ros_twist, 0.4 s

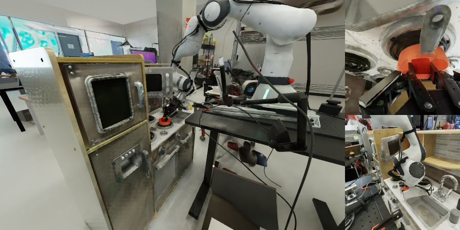R 562 179 51, 21 66 -72, -96 29 -1, 30. Camera 41 832 428, 53 -76 -38, -82 -57 0

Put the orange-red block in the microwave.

twist: {linear: {x: 0.061, y: -0.016, z: 0.268}, angular: {x: 0.15, y: -0.09, z: -0.75}}
gripper: {position: 0.000}
